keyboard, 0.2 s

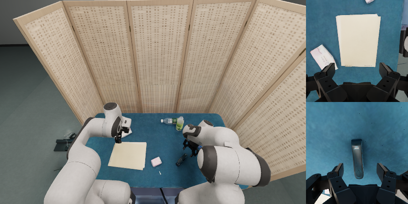R 263 1037 418, -30 93 -23, 61 0 -79, 64. L -237 827 449, -2 100 1, -7 1 -100, 85. Camera 1144, -1 73 69, 100 2 0

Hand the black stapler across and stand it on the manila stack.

R> f7 q1 j1 x2
